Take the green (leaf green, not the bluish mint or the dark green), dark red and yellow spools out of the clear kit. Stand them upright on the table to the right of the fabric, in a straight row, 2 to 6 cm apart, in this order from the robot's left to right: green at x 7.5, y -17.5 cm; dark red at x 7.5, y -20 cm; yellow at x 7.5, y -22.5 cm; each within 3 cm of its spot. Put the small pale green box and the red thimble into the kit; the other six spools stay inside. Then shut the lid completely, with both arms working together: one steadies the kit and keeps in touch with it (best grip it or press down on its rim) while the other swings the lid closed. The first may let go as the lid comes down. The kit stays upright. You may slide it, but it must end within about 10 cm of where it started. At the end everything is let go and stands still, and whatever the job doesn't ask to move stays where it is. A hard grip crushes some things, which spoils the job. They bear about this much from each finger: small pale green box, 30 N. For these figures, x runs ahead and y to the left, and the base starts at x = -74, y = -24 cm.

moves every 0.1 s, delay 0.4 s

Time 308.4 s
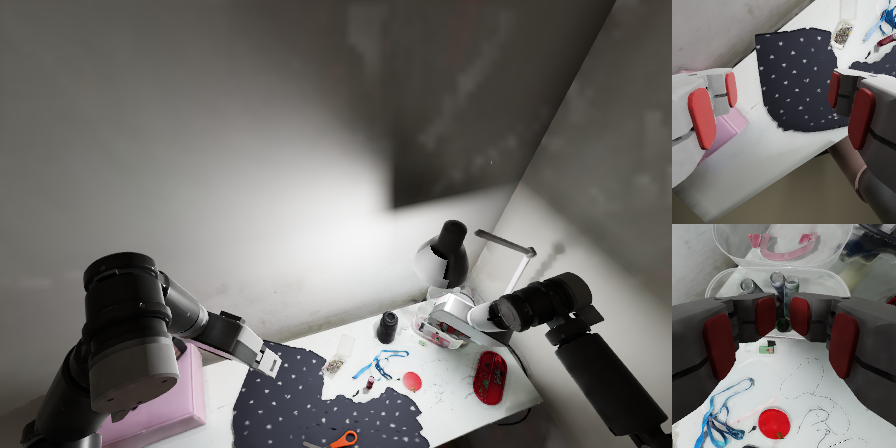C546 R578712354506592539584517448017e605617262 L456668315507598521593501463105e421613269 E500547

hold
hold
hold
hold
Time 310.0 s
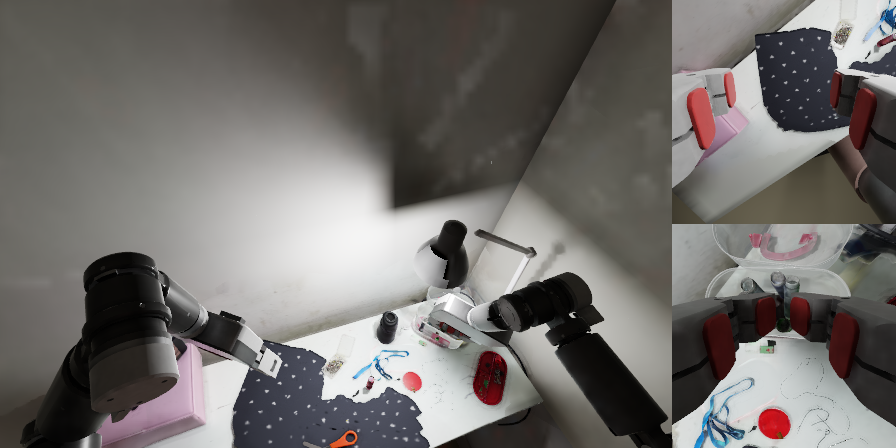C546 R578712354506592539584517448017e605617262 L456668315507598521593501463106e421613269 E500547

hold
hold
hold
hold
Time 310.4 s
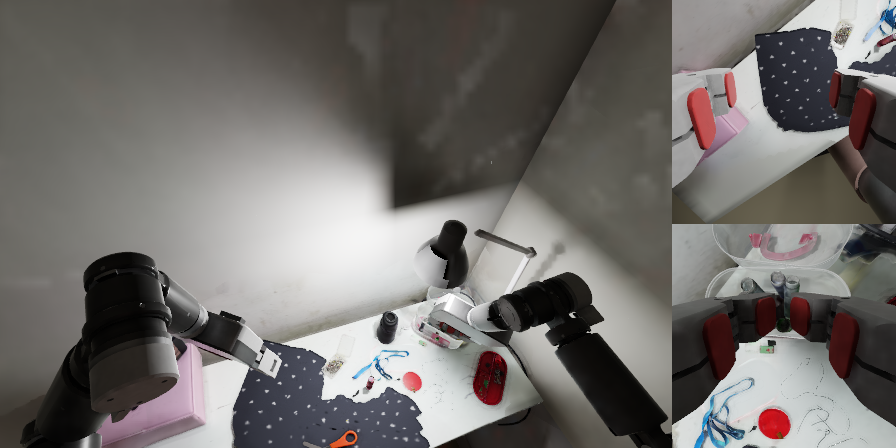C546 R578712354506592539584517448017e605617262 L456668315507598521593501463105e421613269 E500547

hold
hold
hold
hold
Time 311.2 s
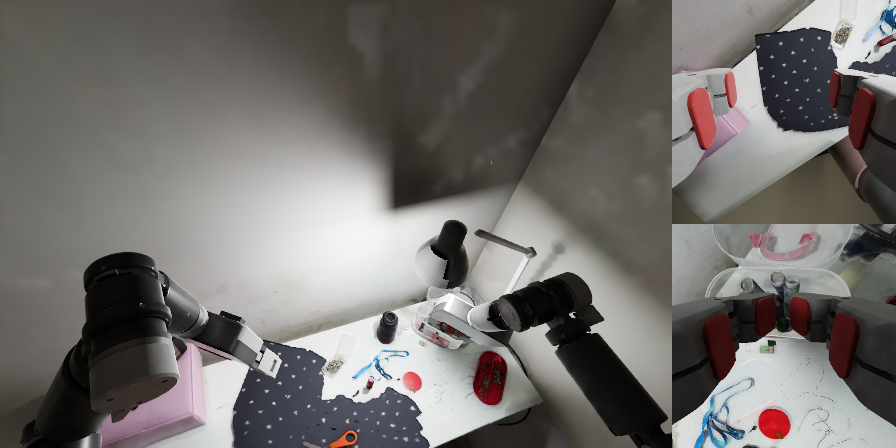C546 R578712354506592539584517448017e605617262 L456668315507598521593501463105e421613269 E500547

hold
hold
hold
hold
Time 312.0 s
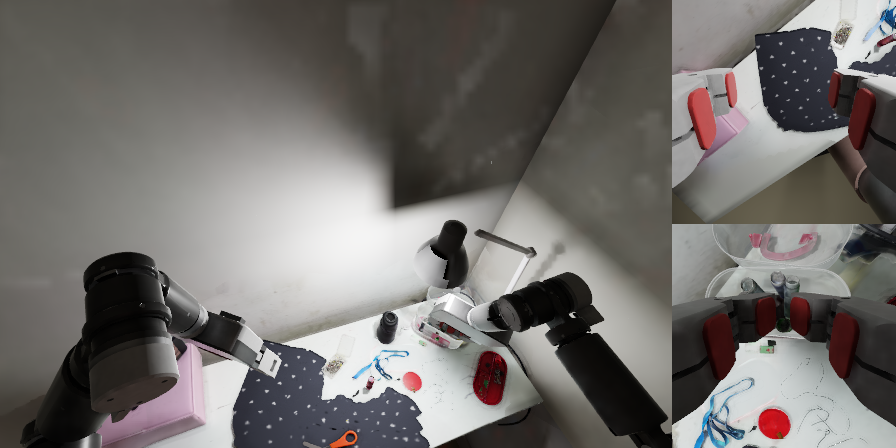C546 R578712354506592539584517448017e605617262 L456668315507598521593501463105e421613269 E500547

hold
R500497501
R500495501
R500495500
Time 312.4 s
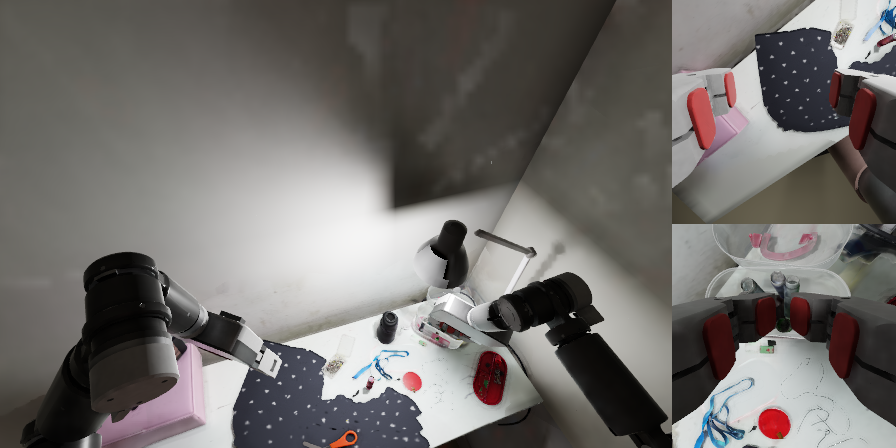C546 R578712354506592539584517448017e605617262 L456668315507598521593501463106e421613269 E500547

R500495500
R500497501
hold
hold
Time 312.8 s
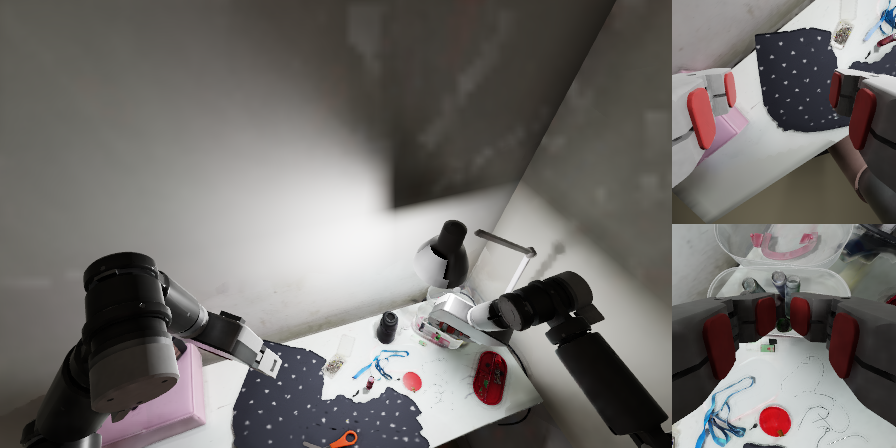C546 R578711354506592539584517448017e605617262 L456668315507598521593501463105e421613269 E500547

hold
hold
hold
hold
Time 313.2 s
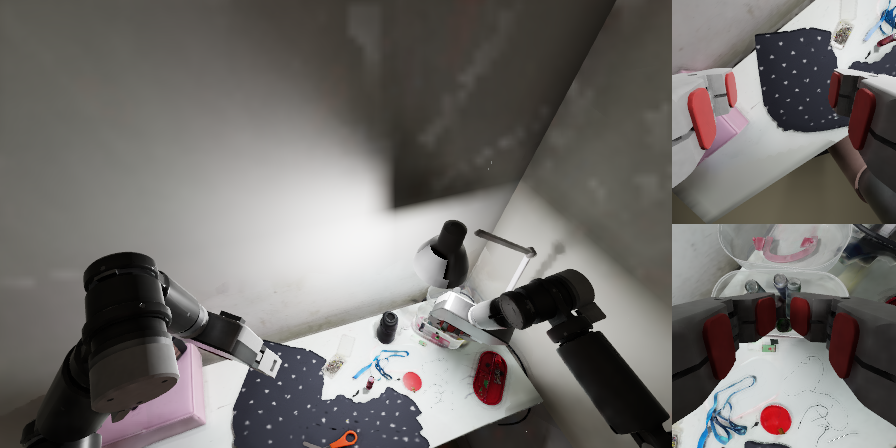C546 R578710354506592539584517448017e605617263 L456668315507598521593501463104e421613269 E500547

hold
hold
hold
hold
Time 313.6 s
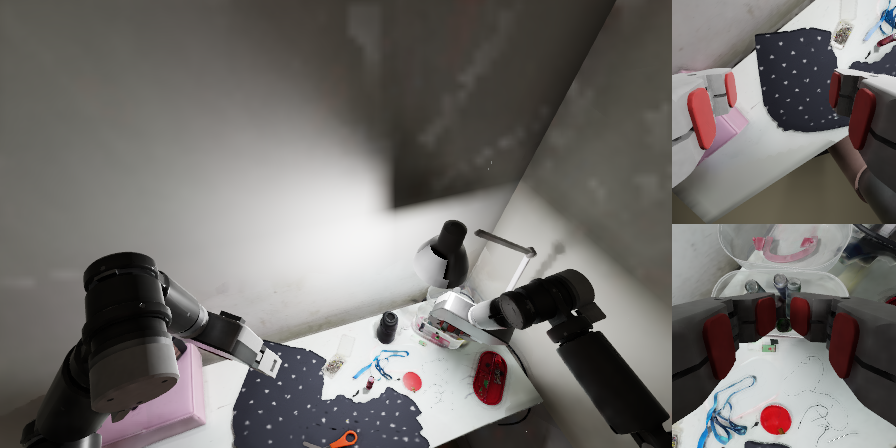C546 R578710354506592539584517448017e605617263 L456668315507598521593501463105e421613269 E500547

hold
hold
hold
hold
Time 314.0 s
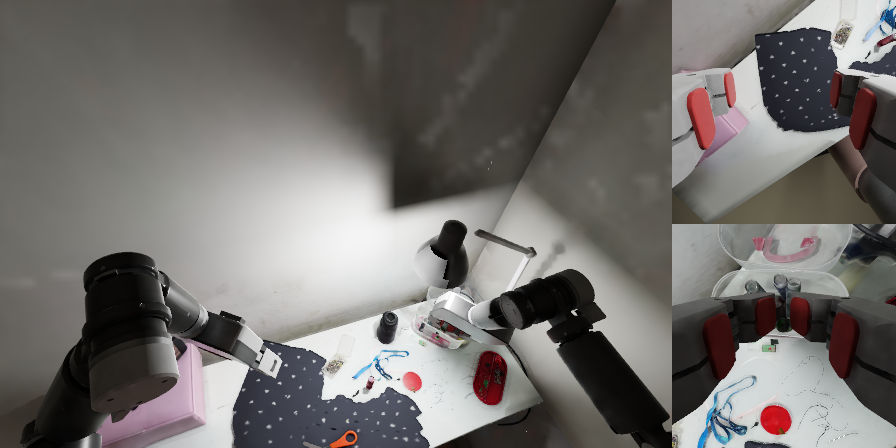C546 R578710354506592539584517448017e605617263 L456668315507598521593501463105e421613269 E500547

hold
hold
hold
hold
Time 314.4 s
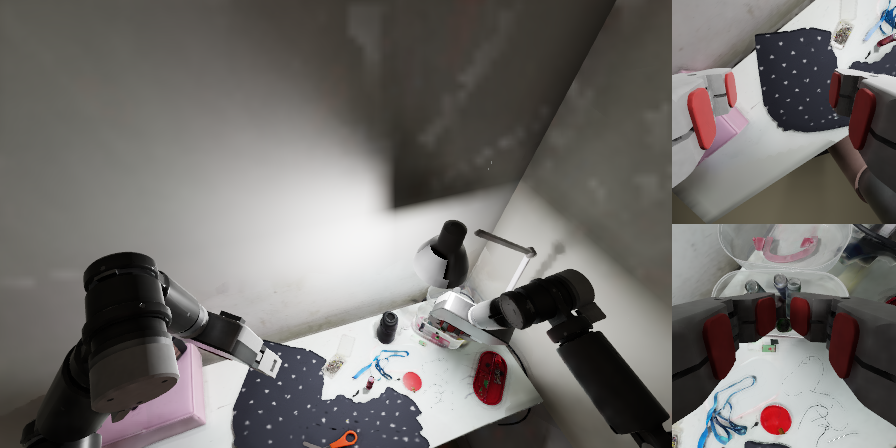C546 R578710354506592539584517448017e605617263 L456668315507598521593501463104e421613269 E500547

hold
hold
hold
hold
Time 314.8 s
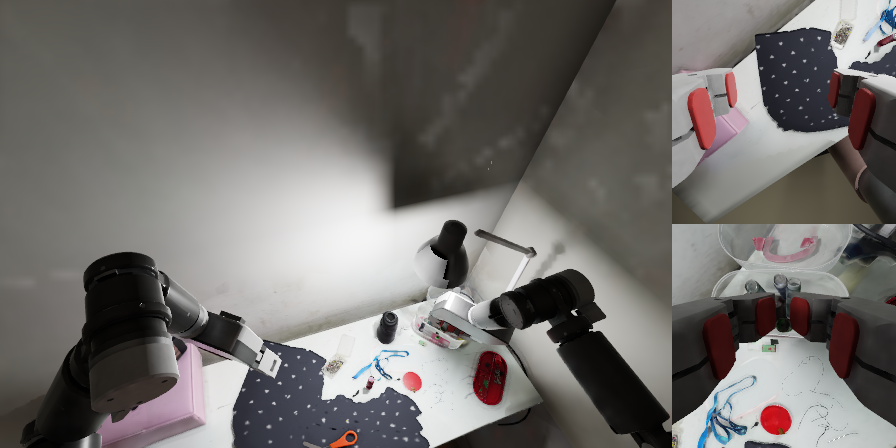C546 R578710354506592539584517448017e605617263 L456668315507598521593501463105e421613269 E500547

hold
hold
hold
hold
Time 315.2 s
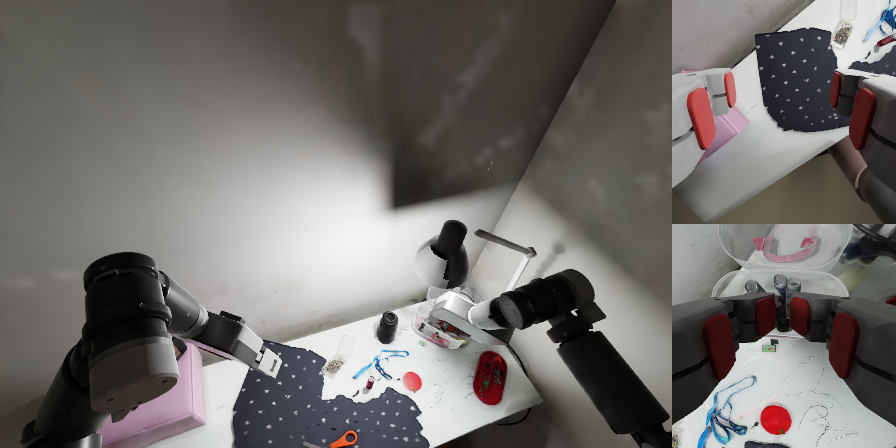C546 R578710354506592539584517448017e605617263 L456668315507598521593501463105e421613269 E500547

hold
hold
hold
hold
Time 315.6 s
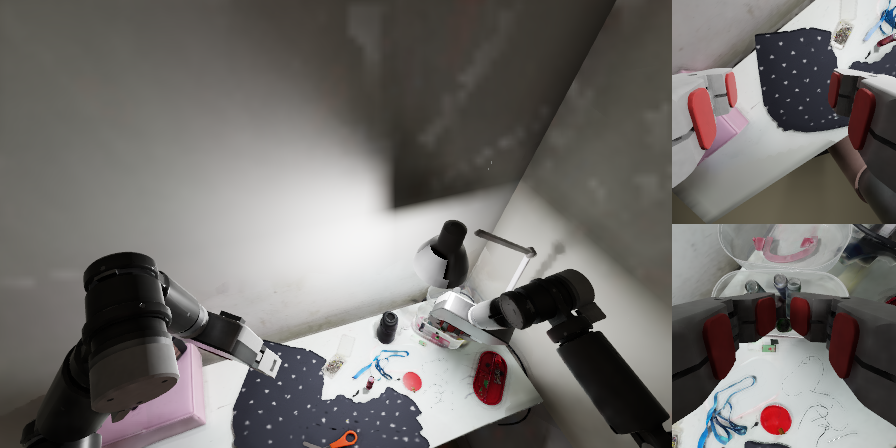C546 R578710354506592539584517448017e605617263 L456668315507598521593501463105e421613269 E500547

hold
hold
hold
hold
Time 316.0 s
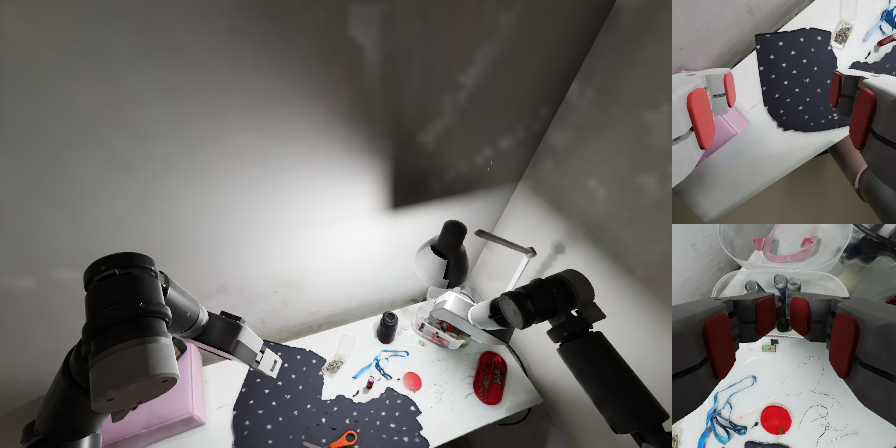C546 R578710354506592539584517448017e605617263 L456668315507598521593501463105e421613269 E500547

hold
hold
hold
hold
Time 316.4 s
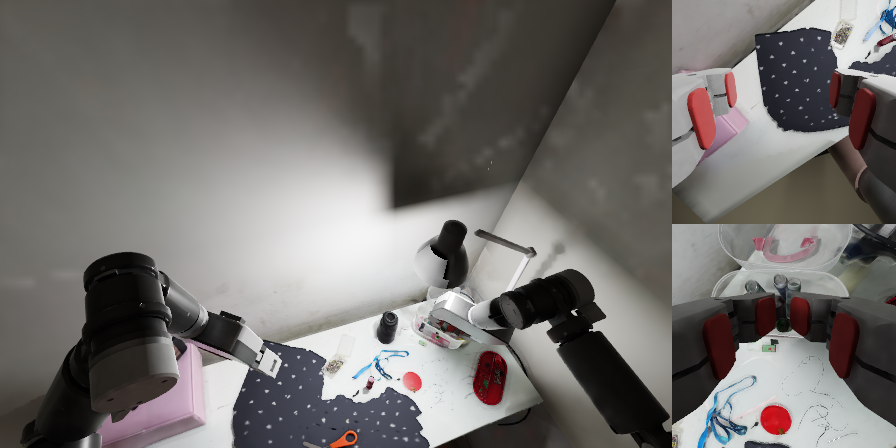C546 R578710354506592539584517448017e605617263 L456668315507598521593501463104e421613269 E500547

hold
hold
hold
hold
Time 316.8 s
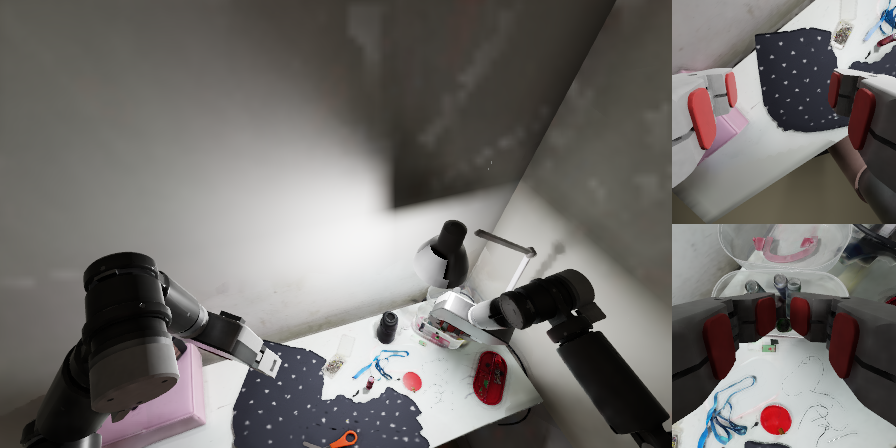C546 R578710354506592539584517448017e605617263 L456668315507598521593501463105e421613269 E500547

hold
hold
hold
hold
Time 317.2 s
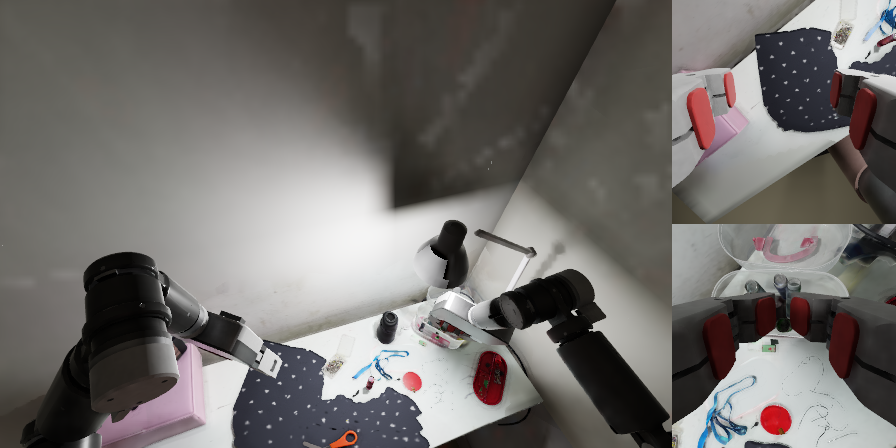C546 R578710354506592539584517448017e605617263 L456668315507598521593501463105e421613269 E500547

hold
hold
hold
hold
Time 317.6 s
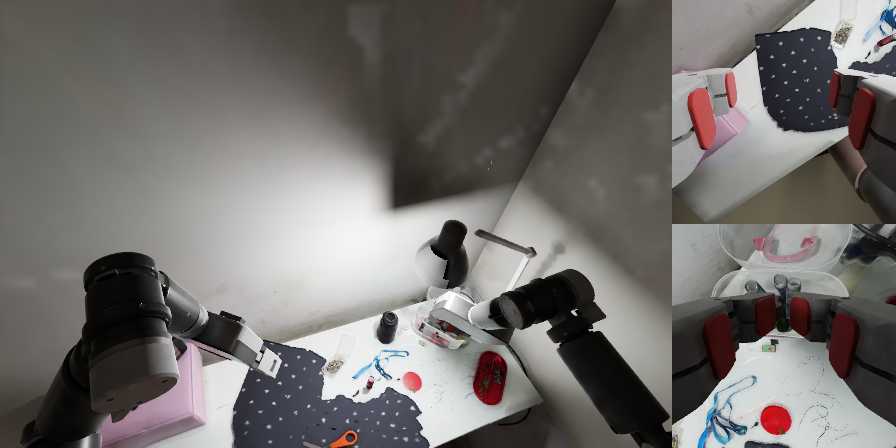C546 R578710354506592539584517448017e605617263 L456668315507598521593501463104e421613269 E500547

hold
hold
hold
hold
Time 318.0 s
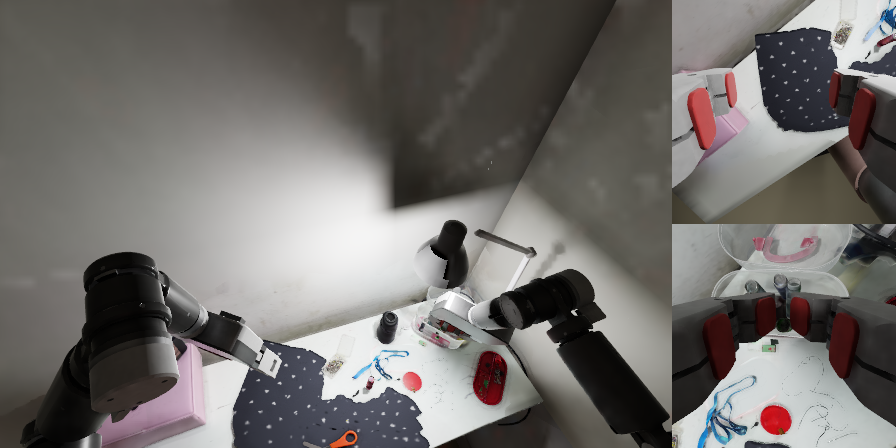C546 R578710354506592539584517448017e605617263 L456668315507598521593501463105e421613269 E500547

hold
hold
hold
hold
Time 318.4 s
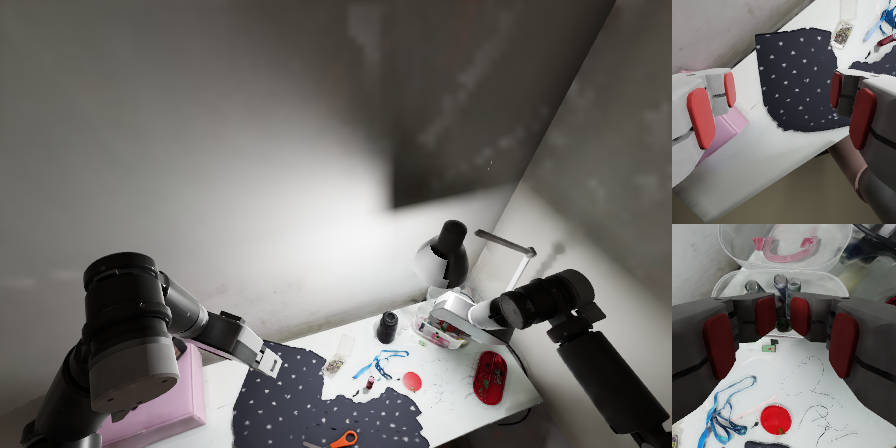C546 R578710354506592539584517448017e605617263 L456668315507598521593501463105e421613269 E500547

hold
hold
hold
hold
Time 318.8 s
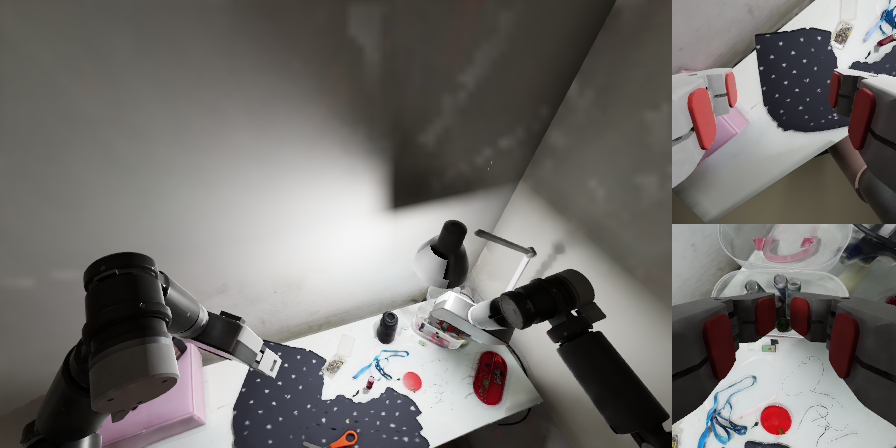C546 R578710354506592539584517448017e605617263 L456668315507598521593501463104e421613269 E500547

hold
hold
hold
hold
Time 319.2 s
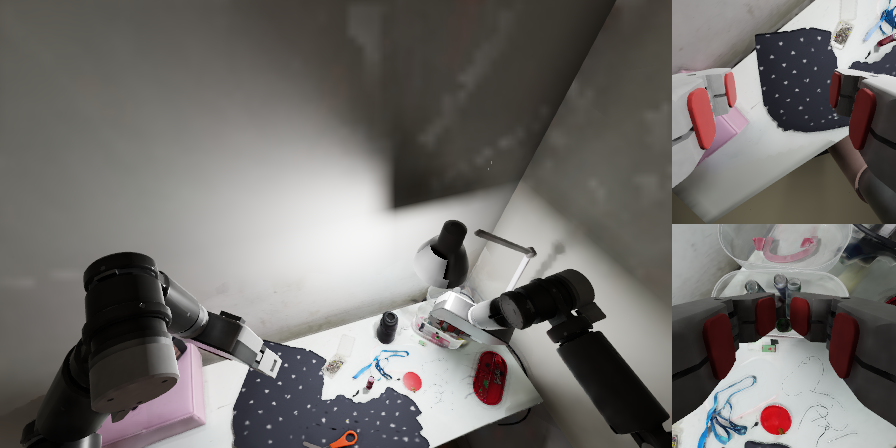C546 R578710354506592539584517448017e605617263 L456668315507598521593501463106e421613269 E500547

hold
hold
hold
R500494500
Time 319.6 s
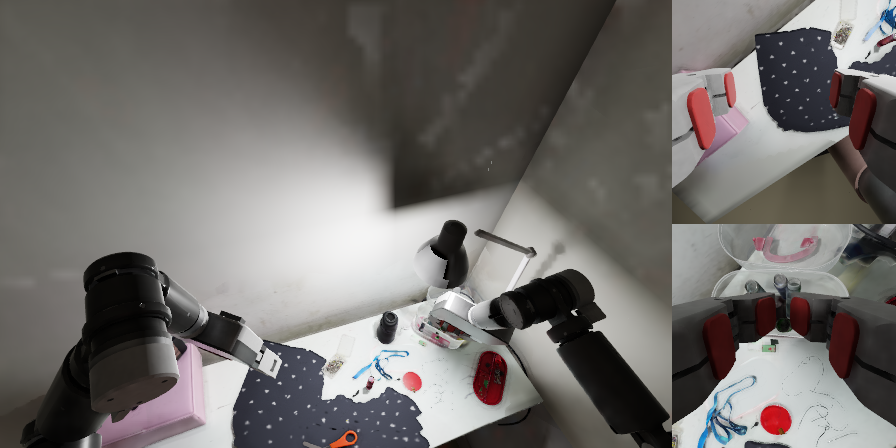C546 R578710354506592539584517448017e605617263 L456668315507598521593501463105e421613269 E500547

R500488500
R500490501
R500491500
R500488500
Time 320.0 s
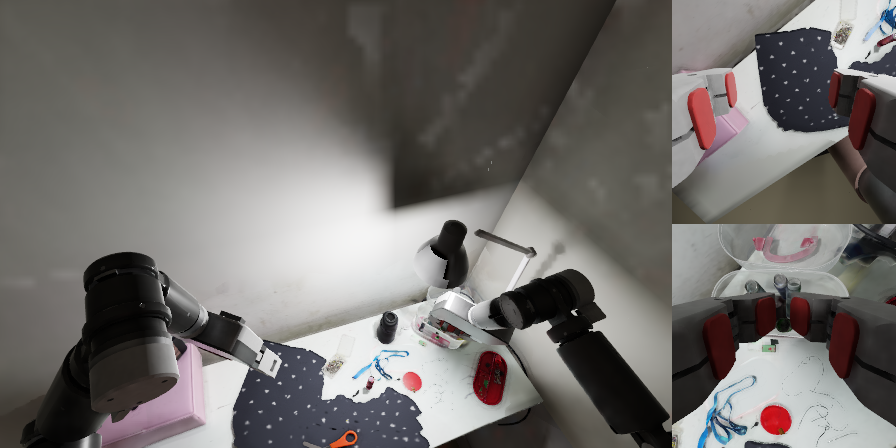C546 R578710354506592539584516448017e605617263 L456668315507598521593501463104e421613269 E500547

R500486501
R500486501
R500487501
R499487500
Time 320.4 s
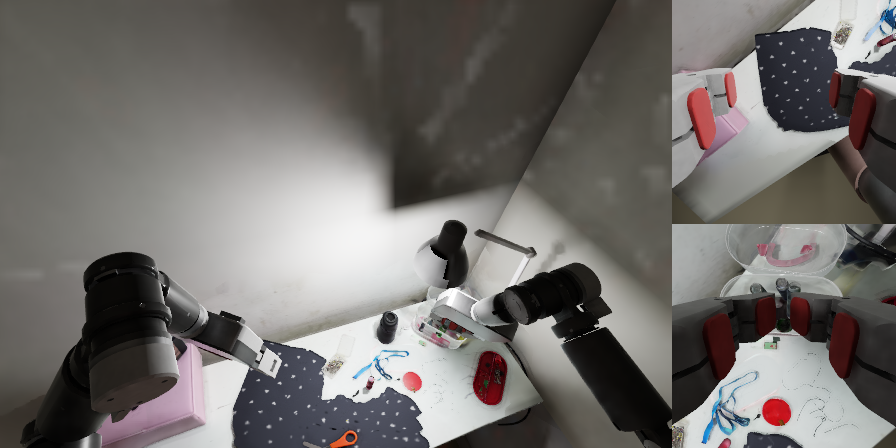C546 R578706354506592539584516449016e606616264 L456668315507598521593501463105e421613269 E500547

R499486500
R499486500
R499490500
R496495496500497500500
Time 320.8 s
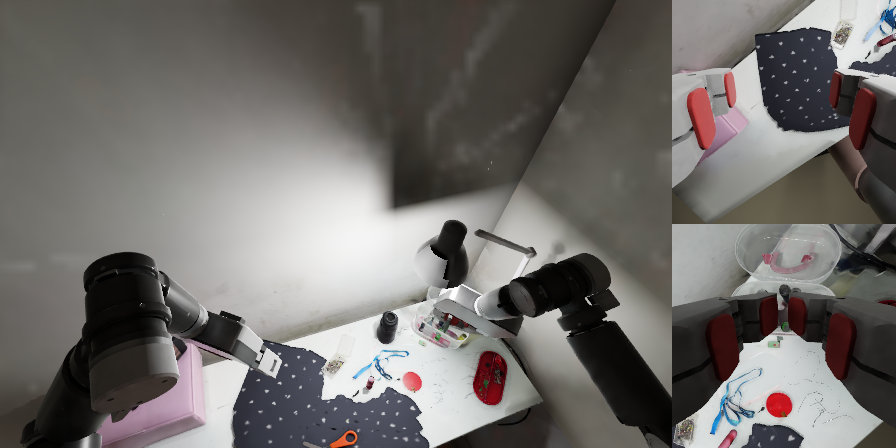C546 R578700354506592539584516449017e607615265 L456668315507598521593501463105e421613269 E500547

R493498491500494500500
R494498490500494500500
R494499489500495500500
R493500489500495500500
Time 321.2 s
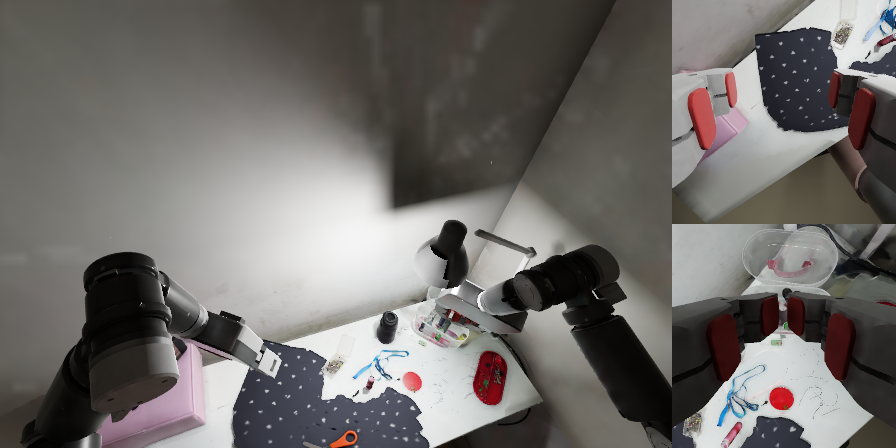C546 R577695353506592539585517449016e607615266 L456668315507598521593501463105e421613269 E500547

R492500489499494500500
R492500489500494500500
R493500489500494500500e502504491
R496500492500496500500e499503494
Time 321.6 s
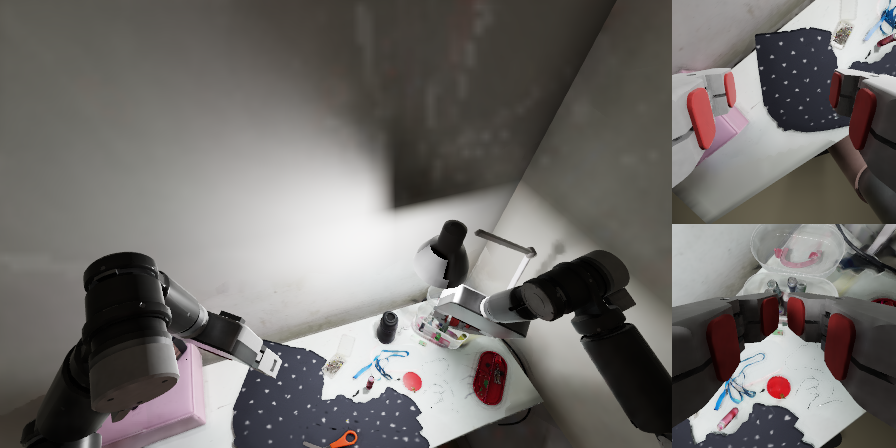C546 R574694349502592540588517456017e610615264 L456668315507598521593501463106e421613269 E500547

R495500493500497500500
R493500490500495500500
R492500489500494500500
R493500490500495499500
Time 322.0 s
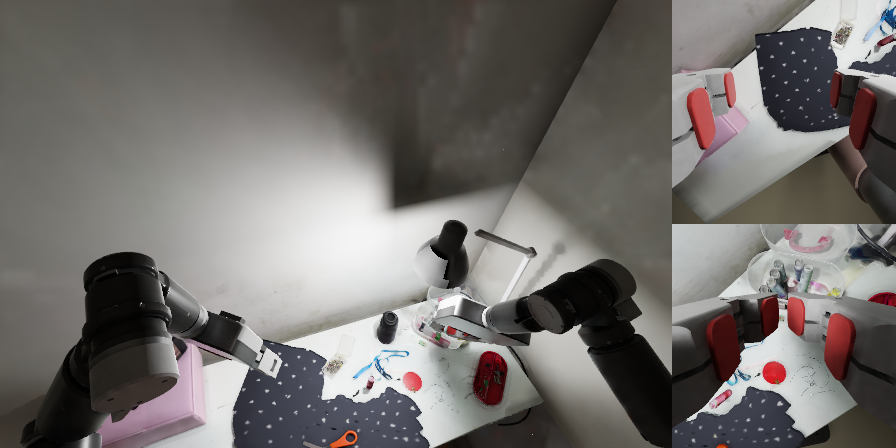C546 R571694344498592539592516465017e612616261 L456668315507598521593501463105e421613269 E500547

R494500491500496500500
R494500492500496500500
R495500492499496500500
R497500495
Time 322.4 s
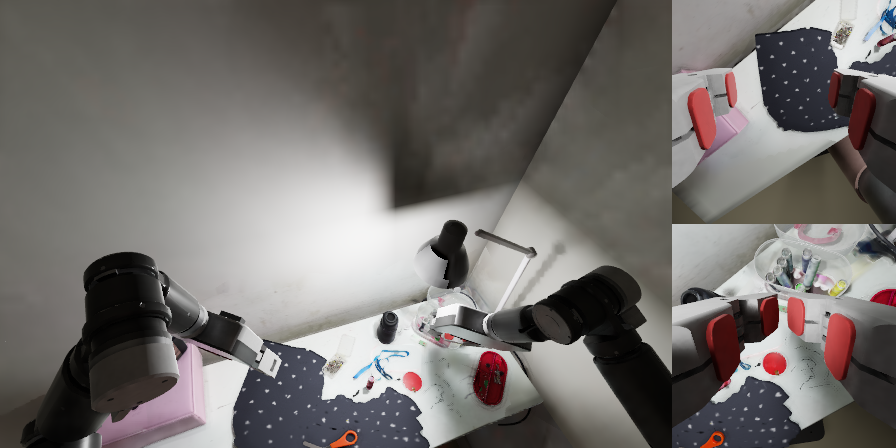C546 R568694340496592539594517471017e614617259 L456668315507598521593501463105e421613269 E500547

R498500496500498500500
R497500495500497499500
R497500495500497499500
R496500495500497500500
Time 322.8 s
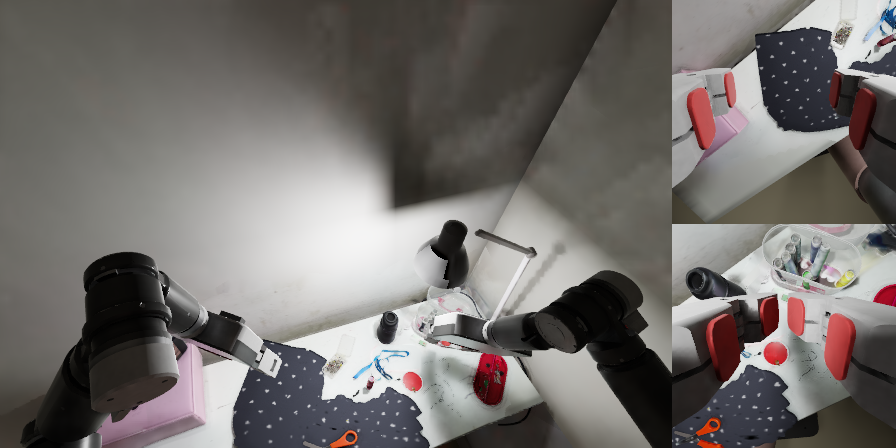C546 R565694337493592538596517476017e615617258 L456668315507598521593501463106e421613269 E500547

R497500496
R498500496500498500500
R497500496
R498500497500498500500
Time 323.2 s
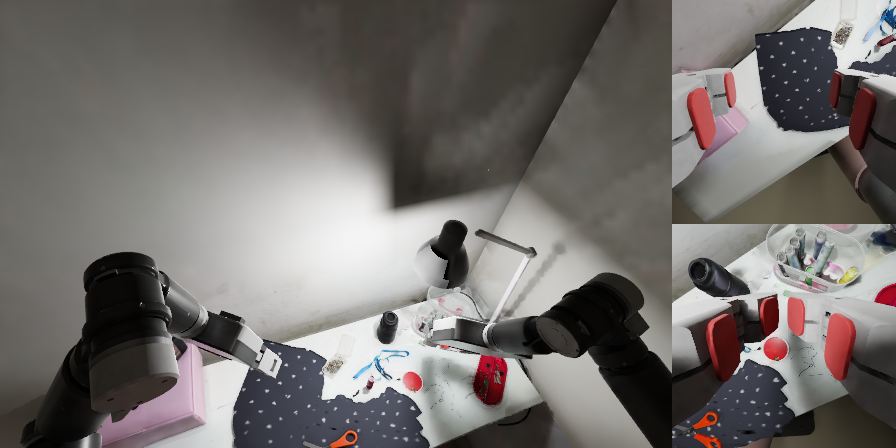C546 R564694335493592538597516480017e615617257 L456668315507598521593501463105e421613269 E500547

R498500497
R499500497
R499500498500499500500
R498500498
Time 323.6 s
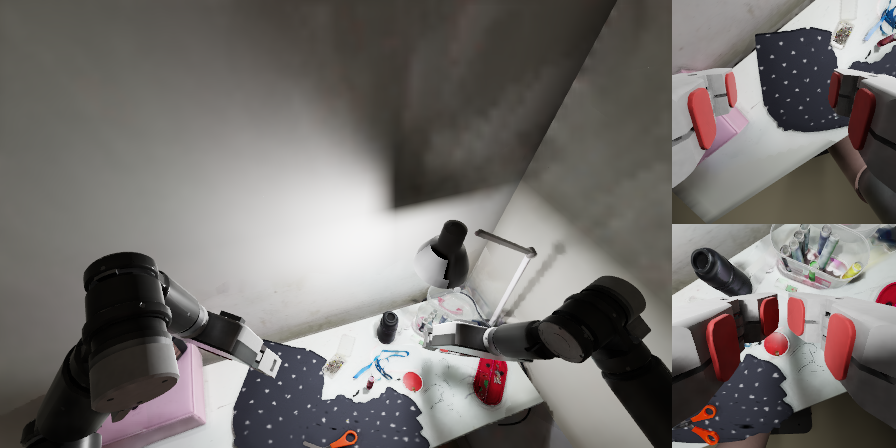C546 R563694333491592537597516483017e616617257 L456668315507598521593501463104e421613269 E500547

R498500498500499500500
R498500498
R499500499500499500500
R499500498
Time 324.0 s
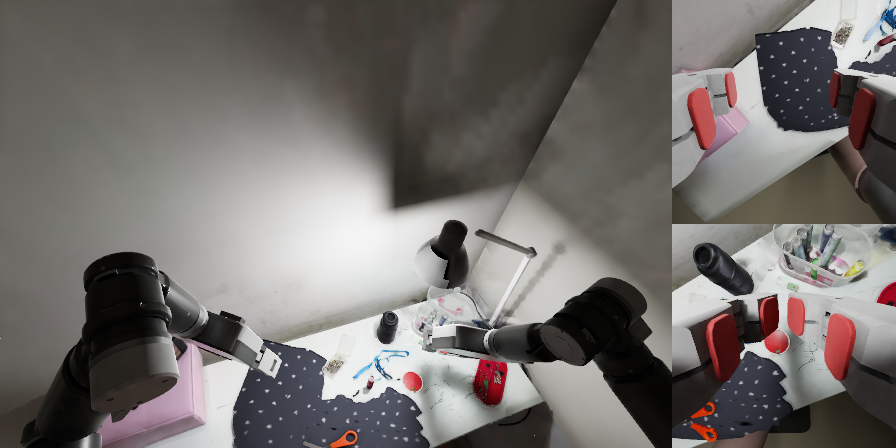C546 R562694332491592537598516485017e617617256 L456668315507598521593501463105e421613269 E500547

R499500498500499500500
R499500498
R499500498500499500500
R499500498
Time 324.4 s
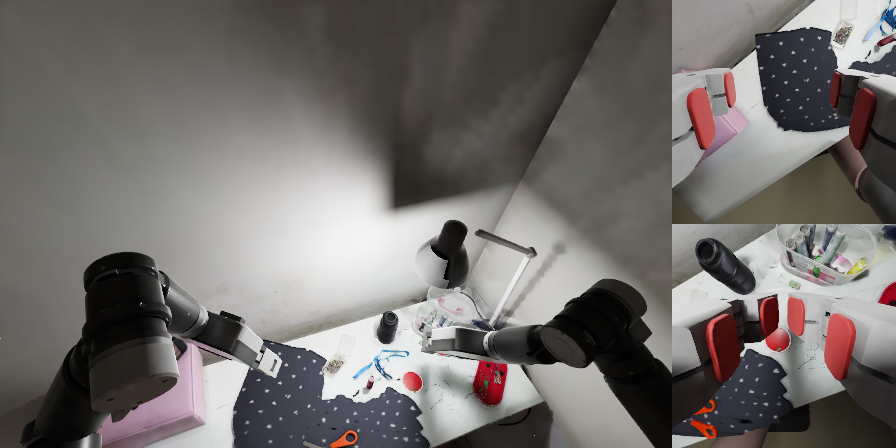C546 R562694331490592537598516486017e617617256 L456668315507598521593501463105e421613269 E500547

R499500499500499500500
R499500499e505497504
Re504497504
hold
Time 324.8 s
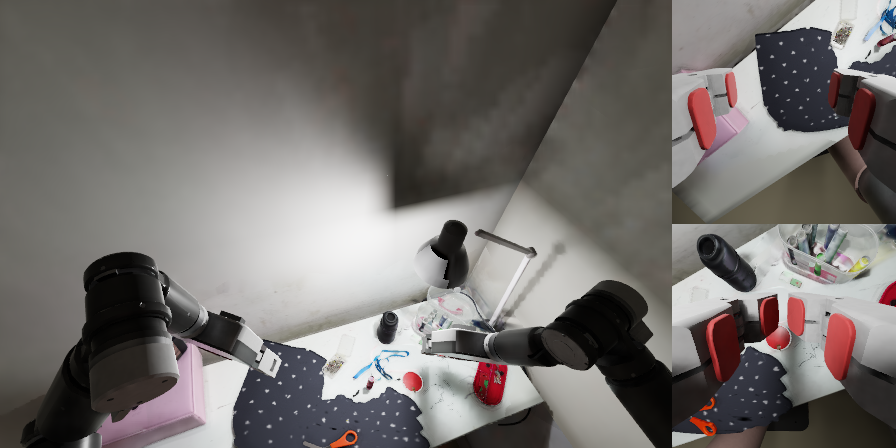C546 R561694330490592537598516487017e617617256 L456668315507598521593501463105e421613269 E500547

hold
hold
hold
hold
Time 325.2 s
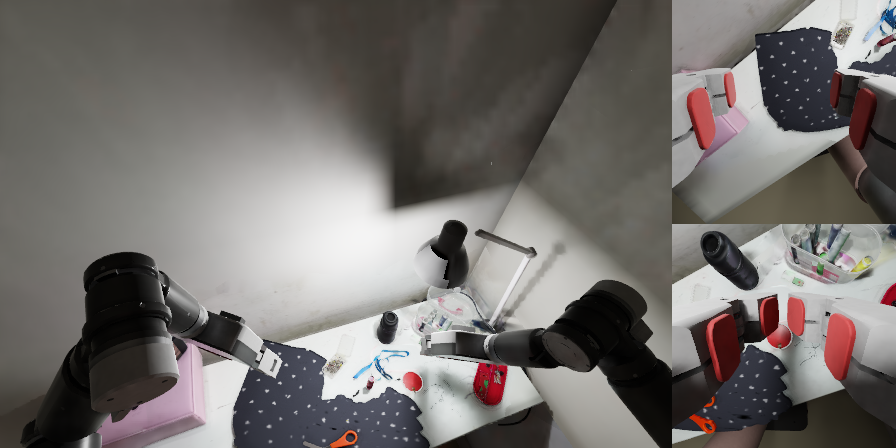C546 R561694330489592537598516489017e618617256 L456668315507598521593501463106e421613269 E500547

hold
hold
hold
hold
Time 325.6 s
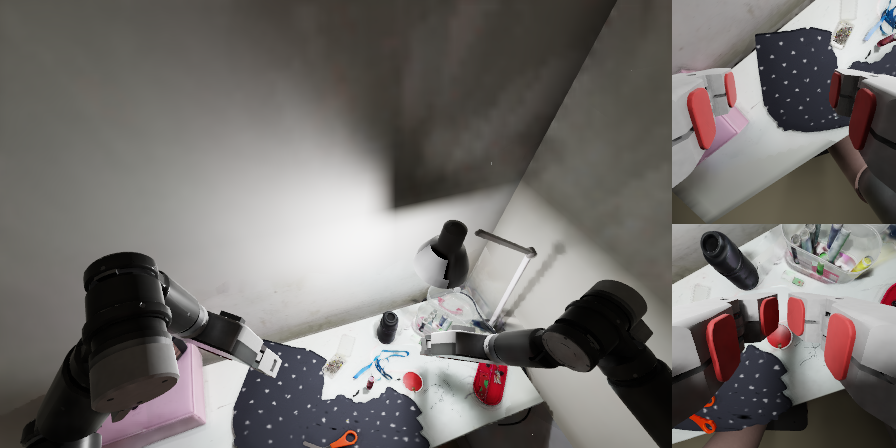C546 R561694330489592537598516489017e618617256 L456668315507598521593501463105e421613269 E500547

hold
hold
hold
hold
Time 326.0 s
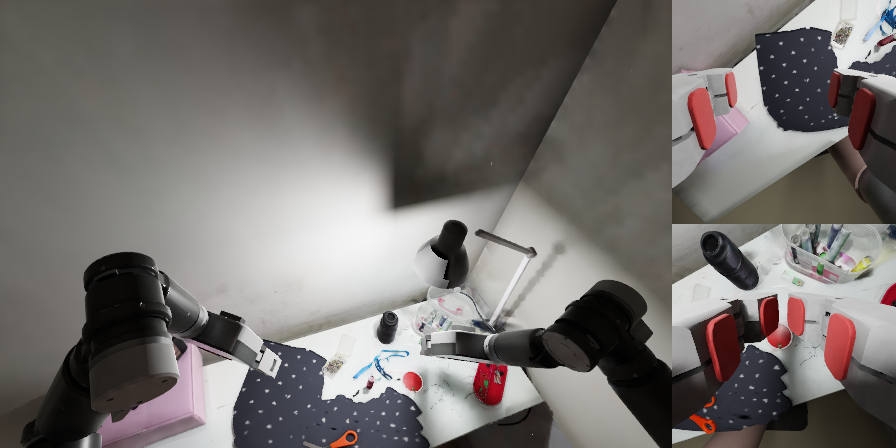C546 R561694330489592537598516489017e618617256 L456668315507598521593501463105e421613269 E500547

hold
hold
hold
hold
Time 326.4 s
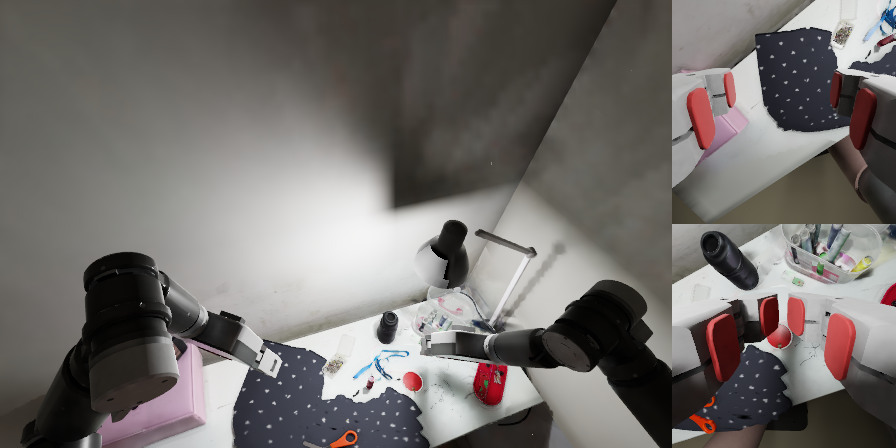C546 R561694330489592537598516489017e618617256 L456668315507598521593501463105e421613269 E500547

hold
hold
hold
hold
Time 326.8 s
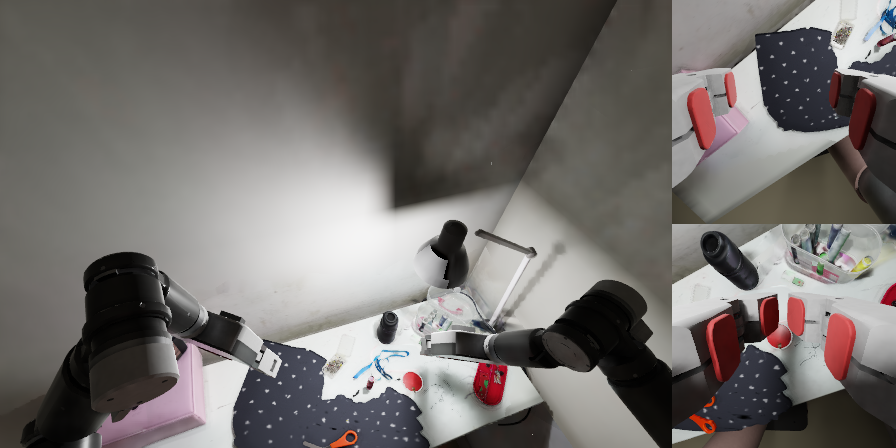C546 R561694330489592537598516489017e618617256 L456668315507598521593501463104e421613269 E500547

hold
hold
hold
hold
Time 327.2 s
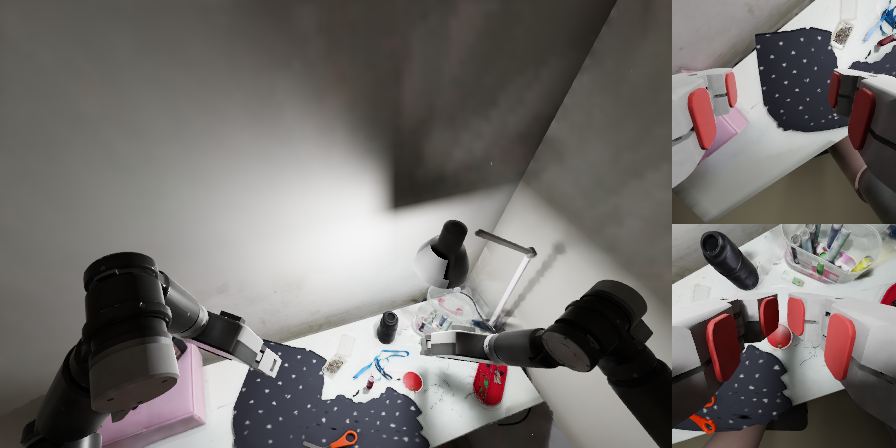C546 R561694330489592537598516489017e618617256 L456668315507598521593501463105e421613269 E500547

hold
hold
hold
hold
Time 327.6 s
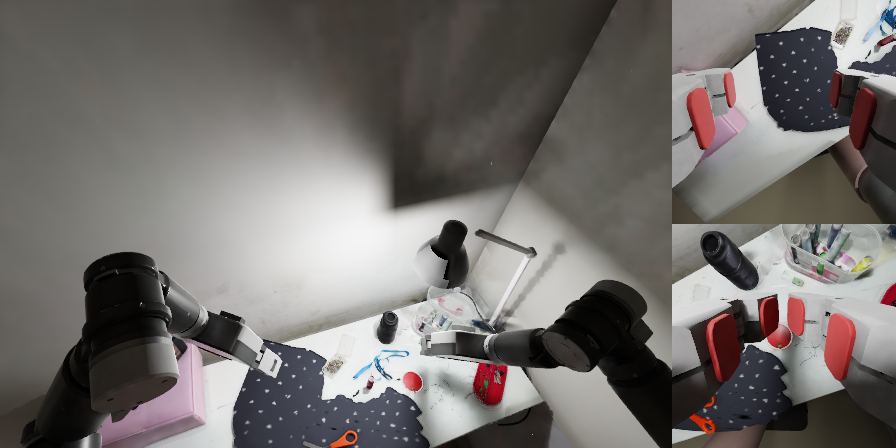C546 R561694330489592537598516489017e618617256 L456668315507598521593501463105e421613269 E500547

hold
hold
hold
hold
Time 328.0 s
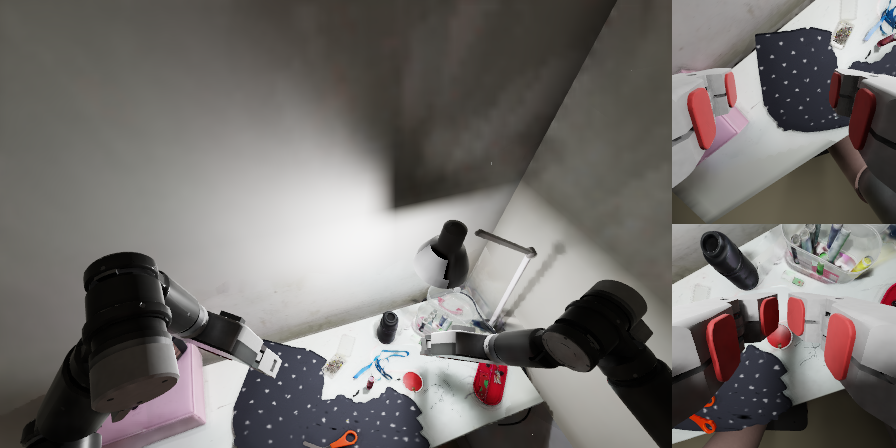C546 R561694330489592537598516489016e618617256 L456668315507598521593501463104e421613269 E500547

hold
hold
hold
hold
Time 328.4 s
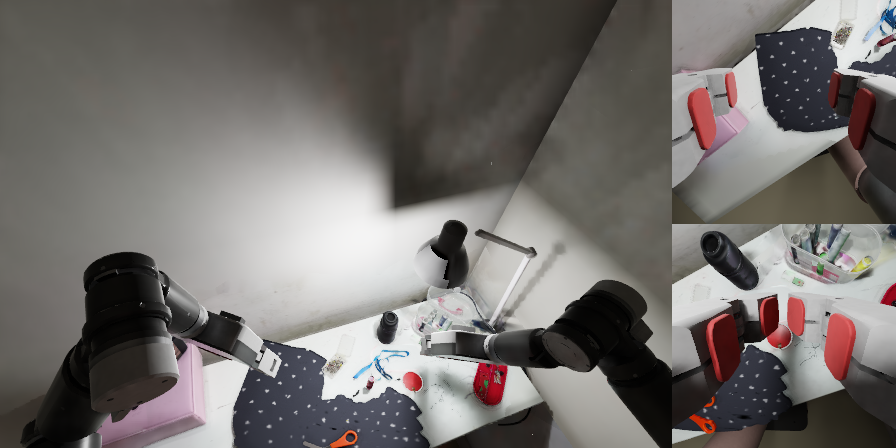C546 R561694330489592537598516489016e618617256 L456668315507598521593501463105e421613269 E500547

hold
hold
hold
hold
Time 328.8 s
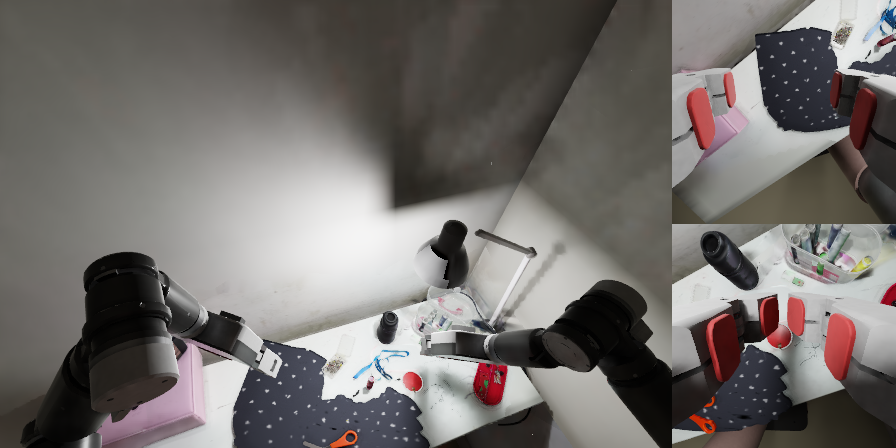C546 R561694330489592537598516489016e618617256 L456668315507598521593501463105e421613269 E500547

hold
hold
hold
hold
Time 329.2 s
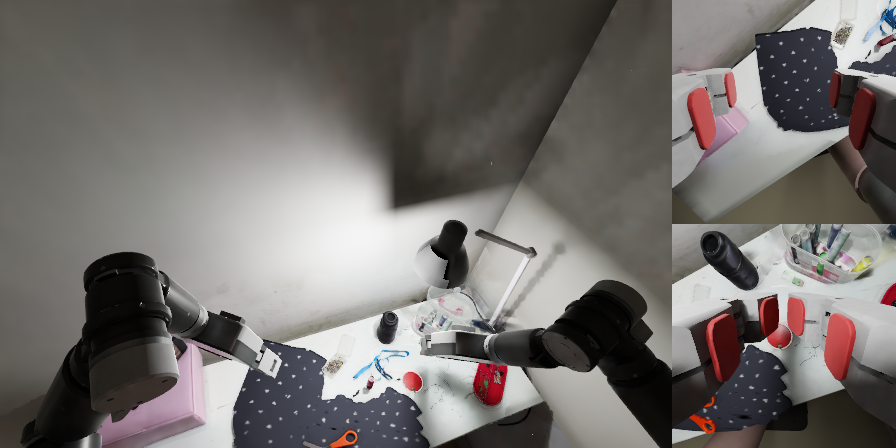C546 R561694330489592537598516489016e618617256 L456668315507598521593501463104e421613269 E500547

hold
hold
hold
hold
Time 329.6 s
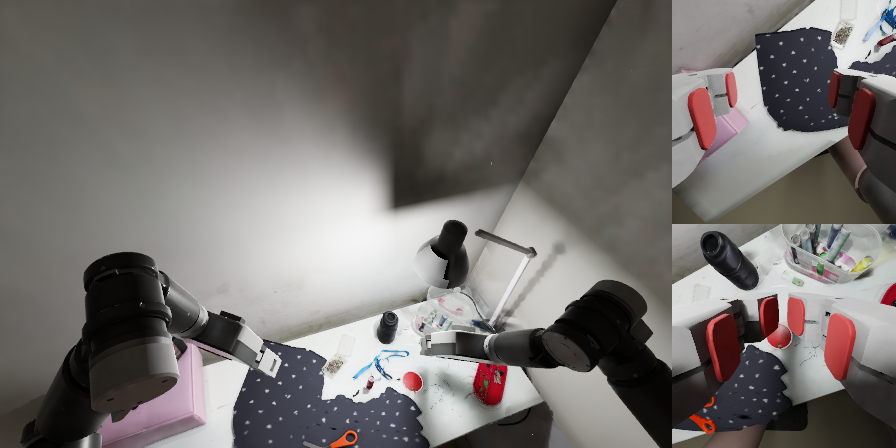C546 R561694330489592537598516489016e618617256 L456668315507598521593501463105e421613269 E500547

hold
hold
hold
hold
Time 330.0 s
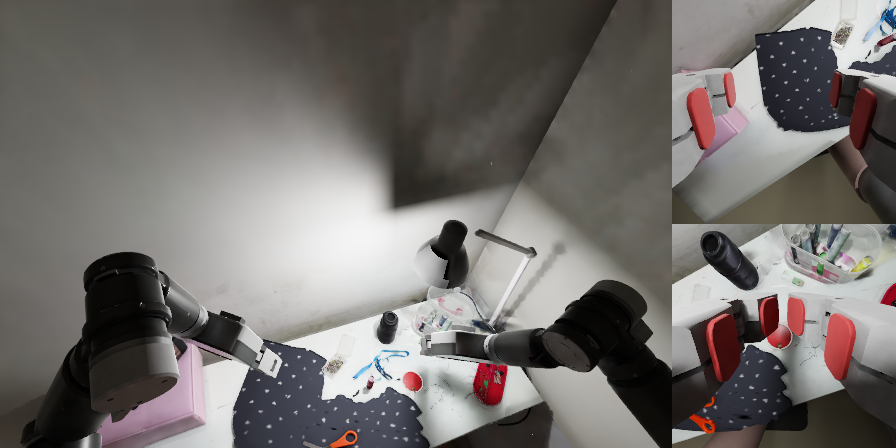C546 R561694330489592537598516489016e618617256 L456668315507598521593501463105e421613269 E500547

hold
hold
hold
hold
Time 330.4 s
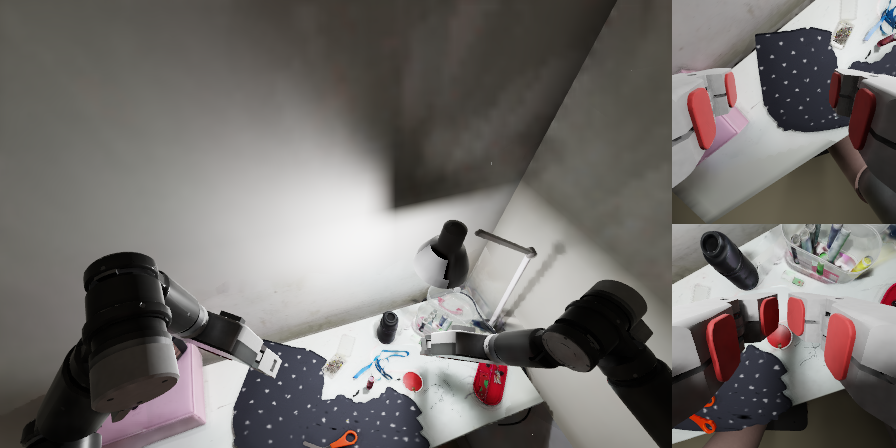C546 R561694330489592537598516489016e618617256 L456668315507598521593501463104e421613269 E500547

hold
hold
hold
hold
